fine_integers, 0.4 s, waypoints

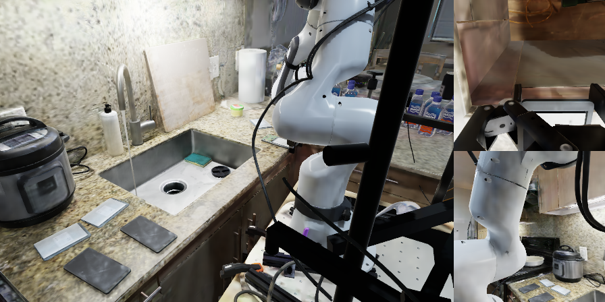R 189 -478 -3, 0 0 -100, 14 99 0, 75. Camera -89 639 577, 42 -78 -47, -88 -48 0
18942,-47848,-315,2222,31333,-42,7460

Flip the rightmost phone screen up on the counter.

20738,-47674,8897,-1346,35665,-237,6070
